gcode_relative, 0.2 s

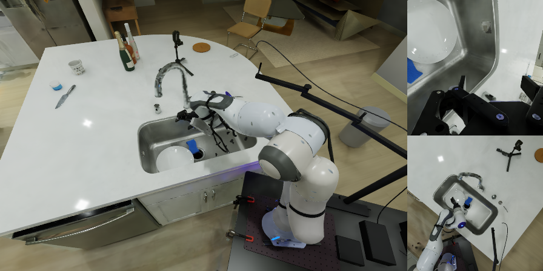R 319 606 167, -8 72 -69, -20 67 72, 89. Camera -308 298 978, 58 17 -80, 27 -96 0

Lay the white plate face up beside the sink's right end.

G91 G1 X6.0 Y-13.6 Z-23.2 A0.1 B0.9 C2.1 S88.5
